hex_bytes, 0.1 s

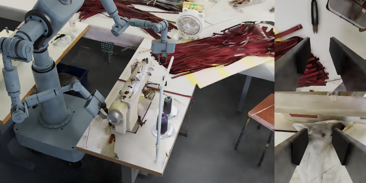R -181 1593 1444, 60 78 -17, -28 1 -96, 45. L 174 1490 1867, 0 100 -1, -100 0 -6, 36. Camera 1620, 0 69 73, 100 0 0

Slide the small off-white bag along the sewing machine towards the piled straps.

7FC7E47F68097FC8027F2800800800800800800986
